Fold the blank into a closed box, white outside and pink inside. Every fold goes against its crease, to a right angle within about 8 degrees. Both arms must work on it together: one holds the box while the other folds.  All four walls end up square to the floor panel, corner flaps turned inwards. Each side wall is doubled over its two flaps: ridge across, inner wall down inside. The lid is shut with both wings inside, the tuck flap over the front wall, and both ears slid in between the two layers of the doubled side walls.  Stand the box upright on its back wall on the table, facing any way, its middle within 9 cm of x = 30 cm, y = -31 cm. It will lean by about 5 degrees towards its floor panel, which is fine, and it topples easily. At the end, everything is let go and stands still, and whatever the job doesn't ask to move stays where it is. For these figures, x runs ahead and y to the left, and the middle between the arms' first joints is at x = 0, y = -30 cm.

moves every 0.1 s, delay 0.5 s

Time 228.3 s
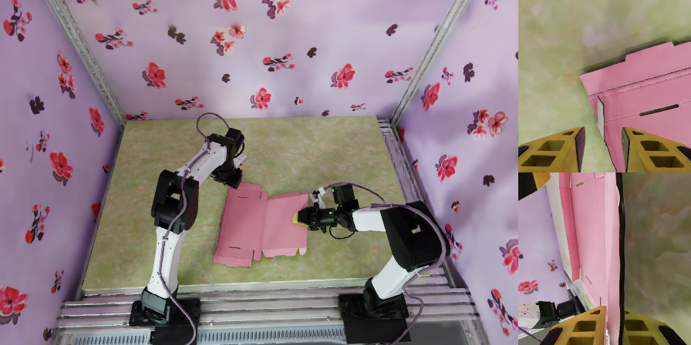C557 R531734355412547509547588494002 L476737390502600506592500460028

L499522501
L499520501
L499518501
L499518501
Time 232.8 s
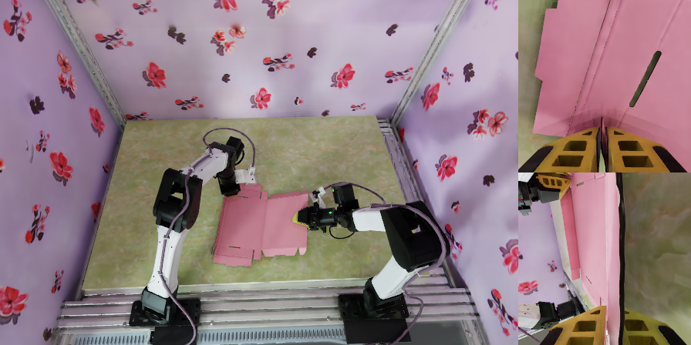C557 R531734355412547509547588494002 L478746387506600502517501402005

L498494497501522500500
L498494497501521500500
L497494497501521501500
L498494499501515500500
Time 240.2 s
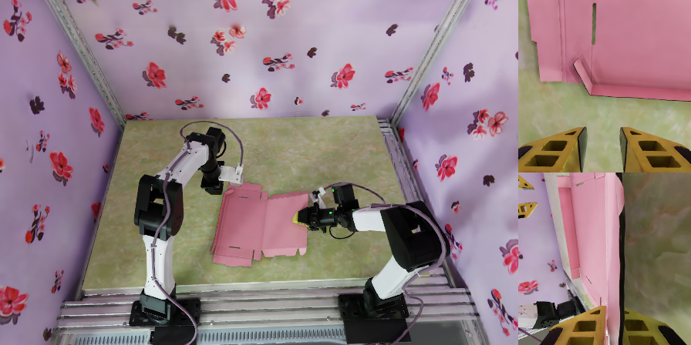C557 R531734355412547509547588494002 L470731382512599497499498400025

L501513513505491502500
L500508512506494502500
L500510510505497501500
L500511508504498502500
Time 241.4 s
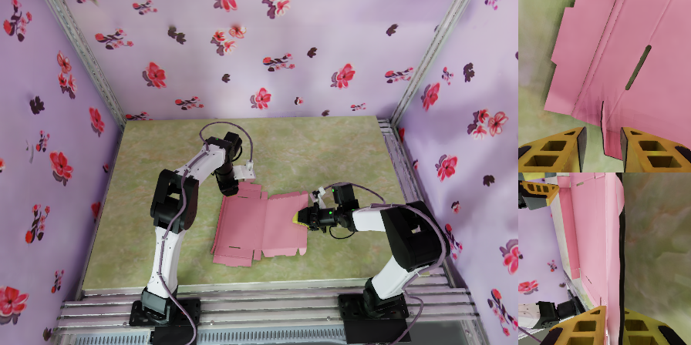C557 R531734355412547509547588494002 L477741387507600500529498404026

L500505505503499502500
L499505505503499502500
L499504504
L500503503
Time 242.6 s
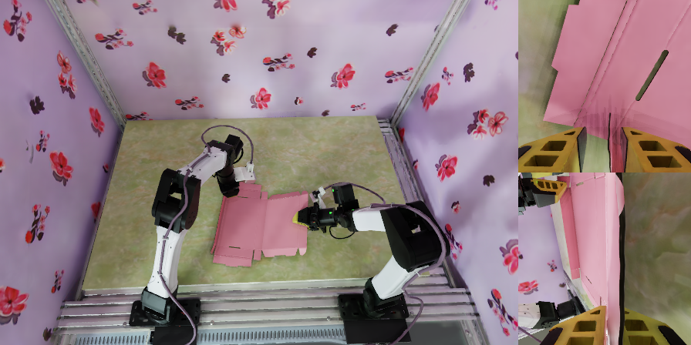C557 R531734355412547509547588494002 L477743388506600503529501404026

L501499496500520500491
L502497496500524500500
L501497495500527500500
L500497494500528500500
L499497494499529500500
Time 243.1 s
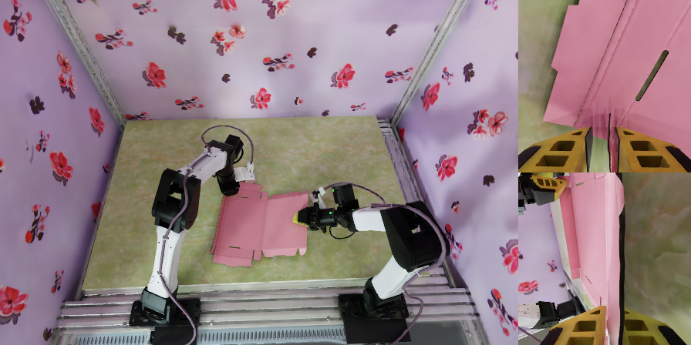C557 R531734355412547509547588494002 L477744388506600503527501404006

L499497493499529500500
L498497494499529500500
L498497494499530500500
L497497493499530500500
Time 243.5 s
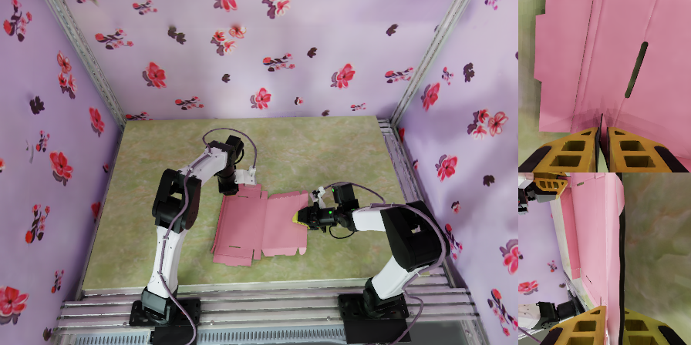C557 R531733355412547509547588494002 L477744388506600502506502400006

L497497493499531500500
L496497493500531500500
L496497493500532500500
L496496493500527500500
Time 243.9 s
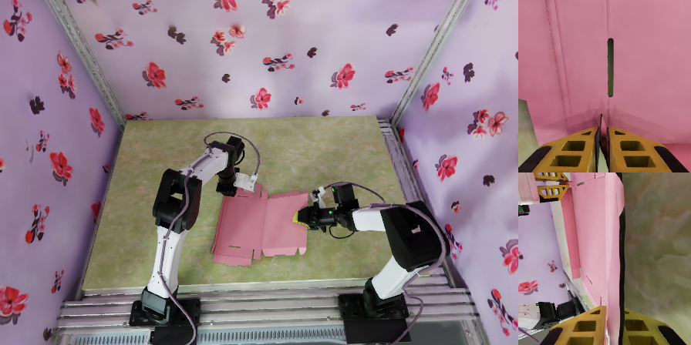C557 R531733356412547509547588494002 L477744386505600501481502402006

L496493496501523499500
L495492496501519499500
L495492496501518499500
L496492497501515499500
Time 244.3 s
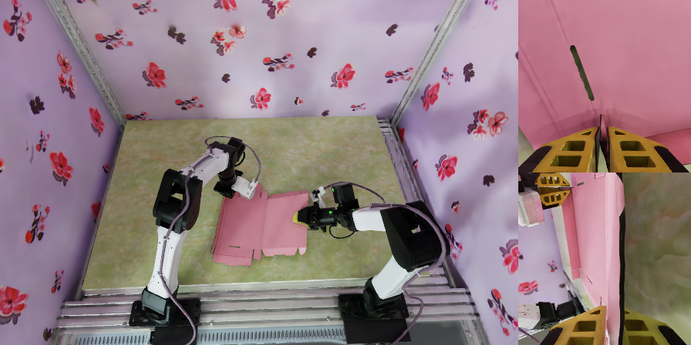C557 R531733356412547509547588494002 L477745384504600498455500411006

L497492498501511499500
L497492498501509499500
L497492498501507499500
L497492499501507499500
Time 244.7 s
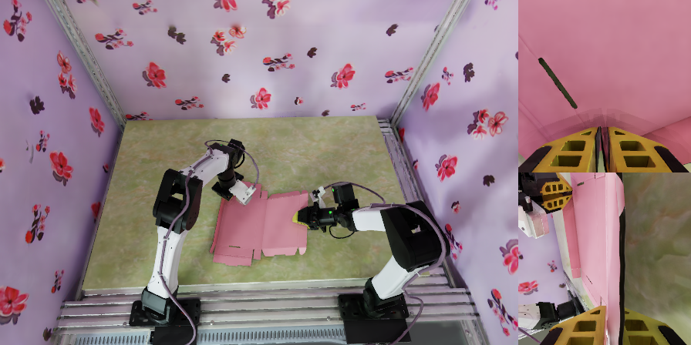C557 R531733356412547509547588494002 L477745383504600497441500419006

L497492499501506499500
L497492499501506499500
L498492499501506499500
L498492500501500499524
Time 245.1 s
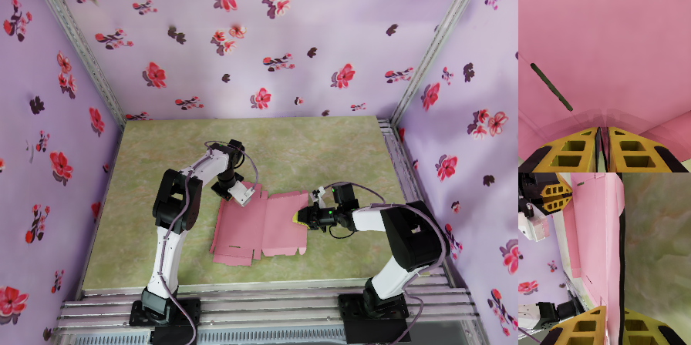C557 R531733356412547509547588494002 L477745383503600497438499422006

L499492501501493499524
L500491502501486499513
L501491504501481498500
L501491505501478498500
L501491505501477498500
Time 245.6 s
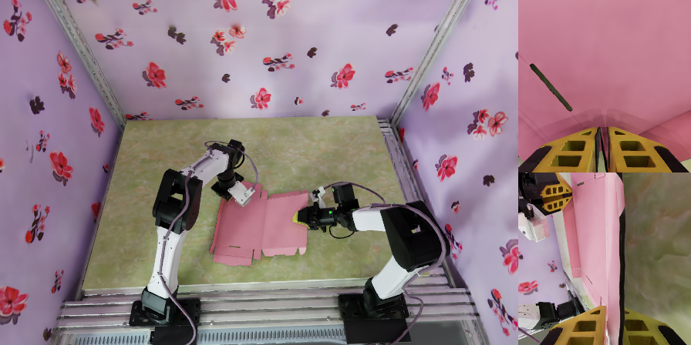C557 R531733356412547509547588494002 L477745383504600497437500422017

L502491505501477498500
L502491506501476498500
L502491506501482498500
L501491505501489498500
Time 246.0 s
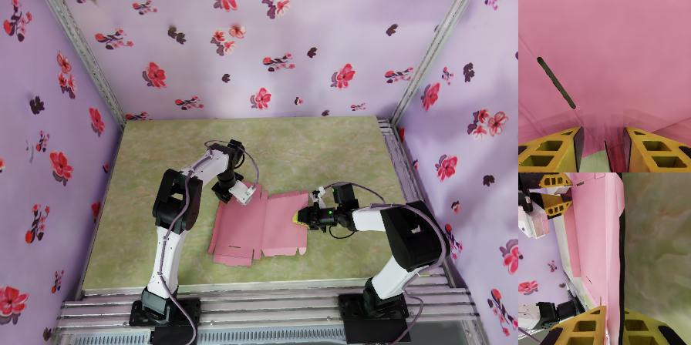C557 R531734355412547509547588494002 L477746383504600497448500414029

L501491505502494498500
L501491505502497498500
L501491505502498498500
L501491504
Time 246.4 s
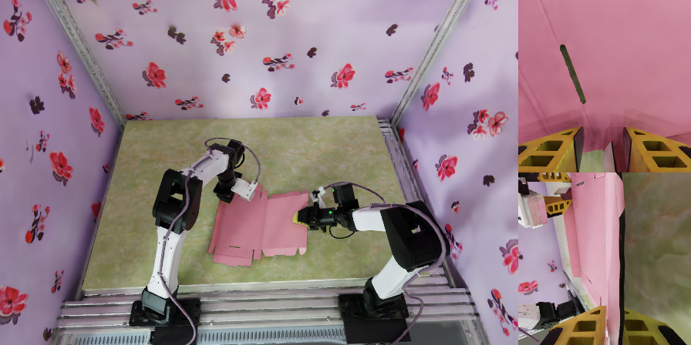C557 R531734355412547509547588494002 L477746384504600498467499405029

L501491503
L502491503
L502491503
L502492503
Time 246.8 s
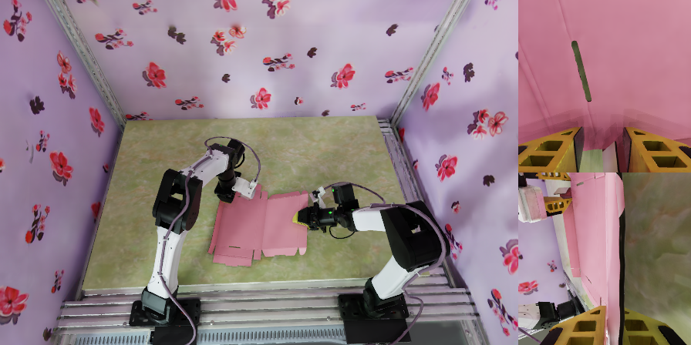C557 R531734355412547509547588494002 L477746384504600498471500404029

L502492503
L501493502
L501493501
L501494500
L500495500
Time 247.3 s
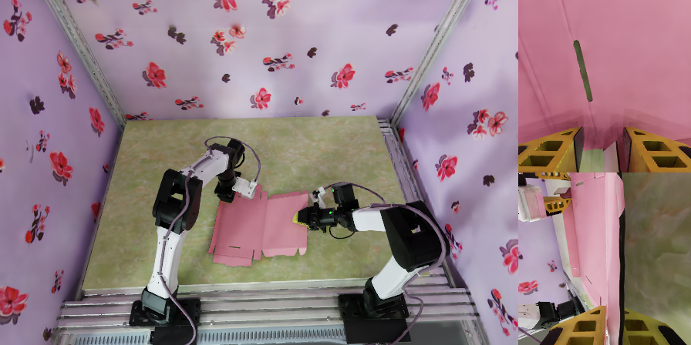C557 R531734355412547509547588494002 L477745384504600499472500404029

L500496500
hold
hold
L499501499
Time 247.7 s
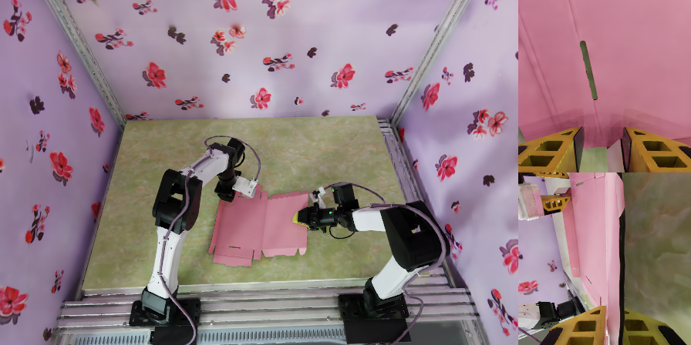C557 R531734355412547509547588494002 L477744385505600499472501404029

L499501499
L499501499
L499501499
L499502499
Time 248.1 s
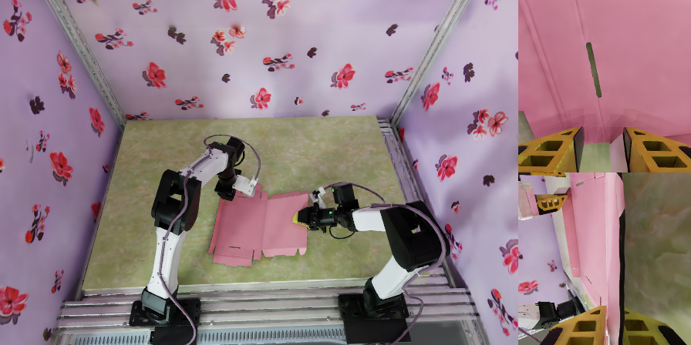C557 R531734355412547509547588494002 L478743385506600500472502404029

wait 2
L499500500498497494484
L498499500497494488484
L497498501496491484492
L497497500496490481500
L501498499496490480500
L504499499496490478500
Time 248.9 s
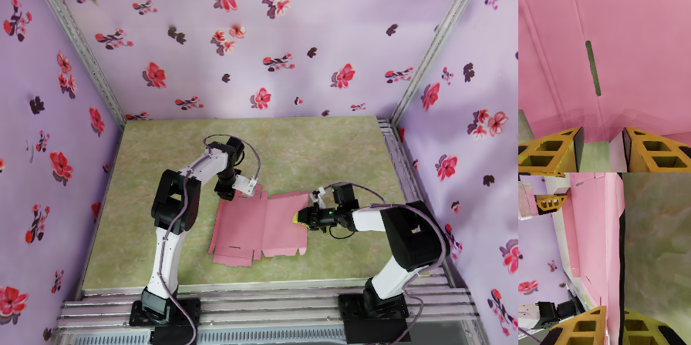C557 R531734355412547509547588494002 L478743385507600500473502404023

L507501499497493484486
L508502499499496489486
L509502499500499494500
L509502499501500495500
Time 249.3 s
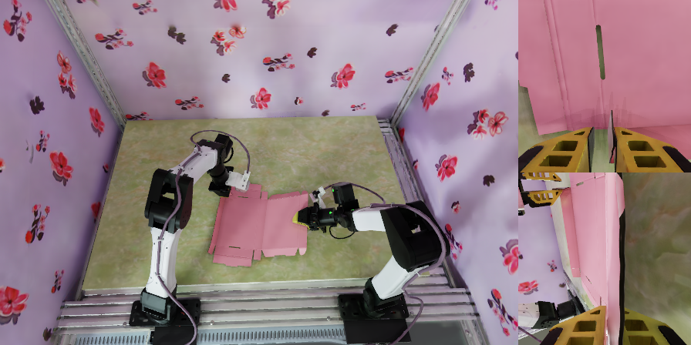C557 R531734355412547509547588494002 L474741385522597497483501401014

L509502499501500495500
L510502499501500495500
L509502500501500496500
L507502501500500497500
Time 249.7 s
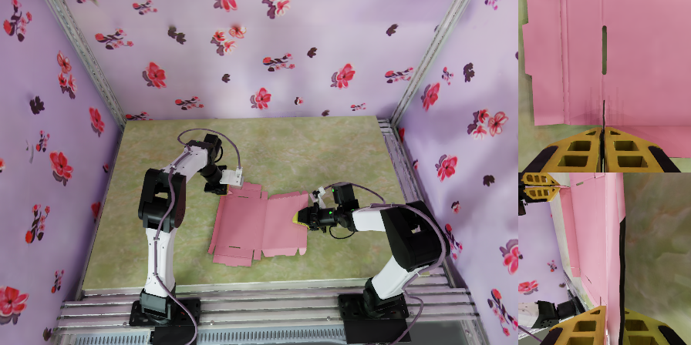C557 R531734355412547509547588494002 L473741385532595496489500401000

L506502500
L506502499
L506502500
L506502500
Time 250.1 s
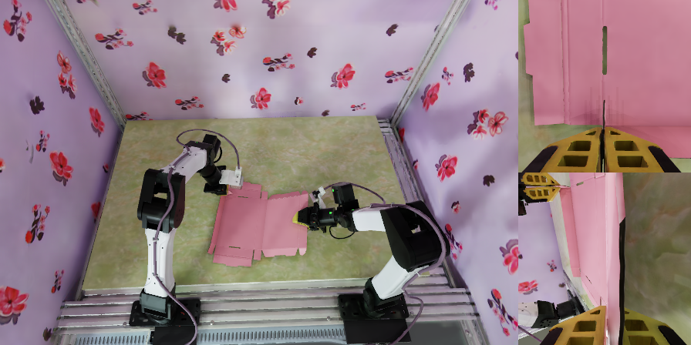C557 R531734355412547509547588494002 L473741385534594497489500401000

L505502499
L505502499
L505502499
L505502499
L506503499501500506500
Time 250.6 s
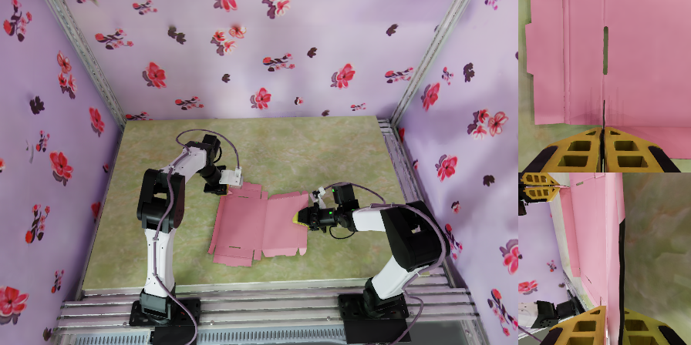C557 R531734355412547509547588494002 L473741385534594497490500401000

L506504499502500513500
L507504499503500519500
L507505498503501524500
L506506499503501526500
L506506500502500526500
L505508500502500526500
L504509499501500527500
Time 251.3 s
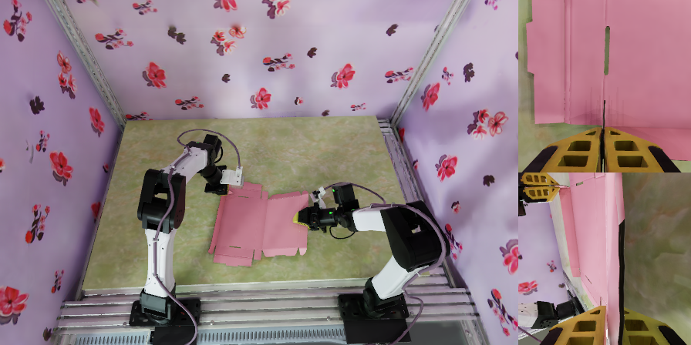C557 R531734355412547509547588494002 L474741386528596499491501400000

L502509498501500526500
L502508499502500525500
R498499500 L501507498501500519500
R498499500 L500506498500501513500
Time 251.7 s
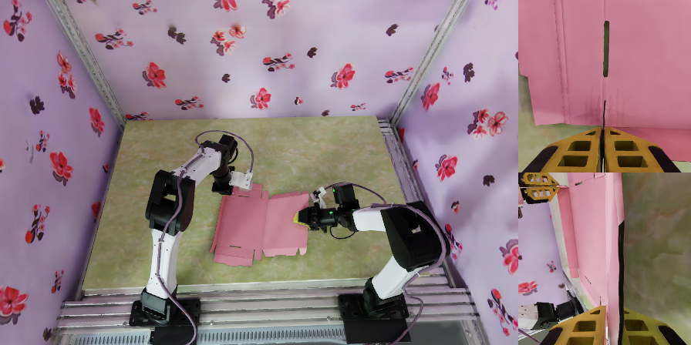C557 R532734355412547510547588494002 L476741386506600502490503401000

R498499500 L500506499499501509500
L500506499499501507500
L500506499499502507500
L499506498499502507500
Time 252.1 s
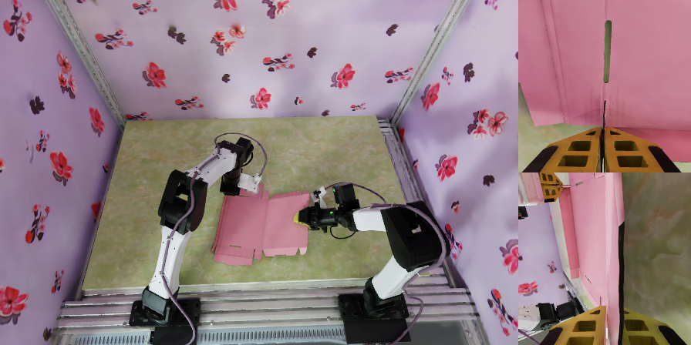C557 R532734356412547510547588493002 L477742386485599504491503400000

L499505498499502506500
L499505499499502503500
L499505499
L499504499
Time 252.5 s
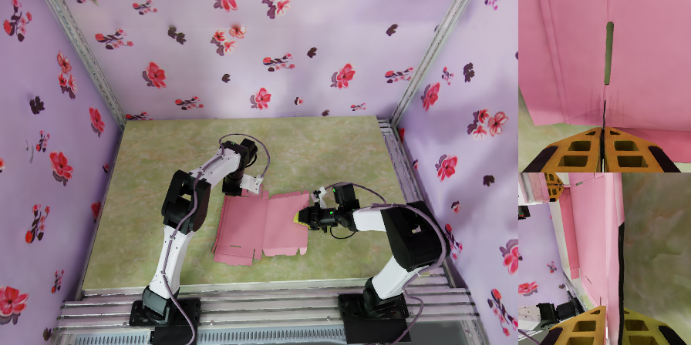C557 R532734356412547510547588493002 L477742386483598504492503400000

L499504499
L499503500
L500501500
L500501500499500500522
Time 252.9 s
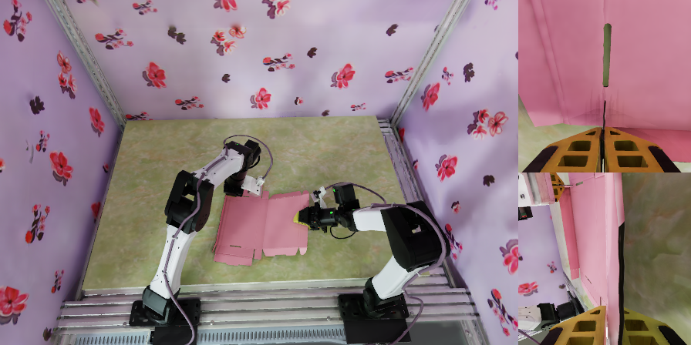C557 R532734356412547510547588493002 L477743386478598505490503401000

L500501500499500500522
L499499501499500501515
R504500504 L491494505
R505500505 L486481507502498502500
R504500504 L484471505502498502500
R503500504 L486463503501499501500
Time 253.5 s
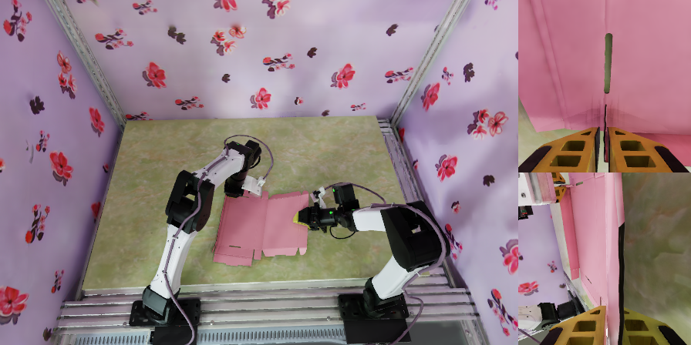C557 R530734354412547508546588494002 L479744385480598503489501401021

R503500504 L486457501
R503500503 L484459499500499496500
R502500503 L481464498499499492500
R501500502 L478466497499499488500
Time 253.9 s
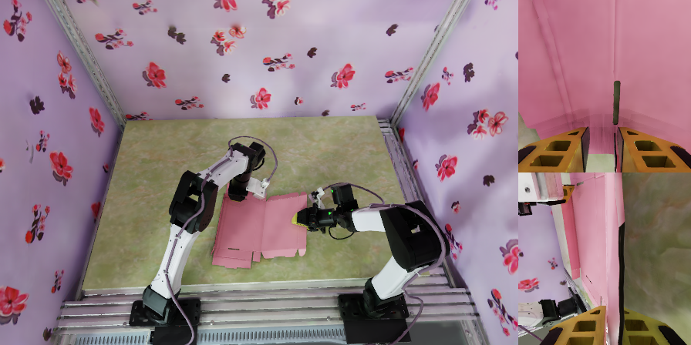C557 R530734354412547507546588494002 L482744385482598503488501401021

L477467497499499486500
L473470496500500486500
L473473497501501486500
L472476497502501488500
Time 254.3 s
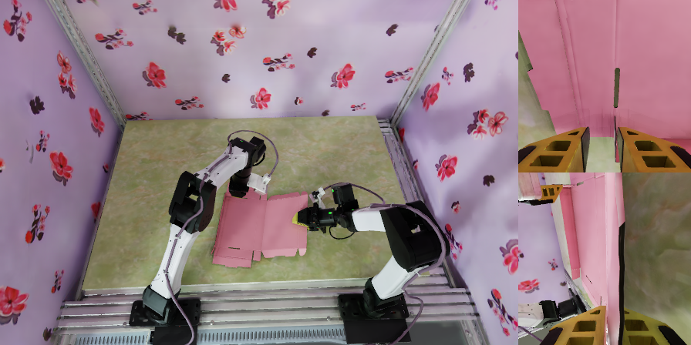C557 R531734355412547508546588493002 L483739386487599502488500401021

L479478500503501492500
L481479501504501493500
L483480500504501494500
L481480499504501494500
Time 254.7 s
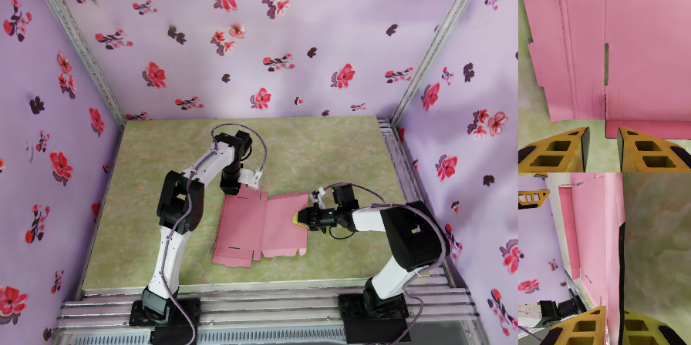C557 R531734355412547508546588493002 L477734384500600497490497401021

L479479500505500495500
L480478500505500495500
L481479499505500495500
L481480499504500495500
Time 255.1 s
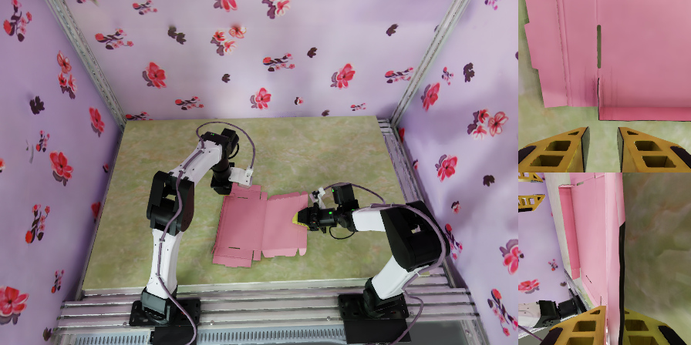C557 R531734355412547508546588493002 L474733383508600496489496401021

L483482500504500497500
L485483501504500498500
L488483500504500499500
L488483499504500500500
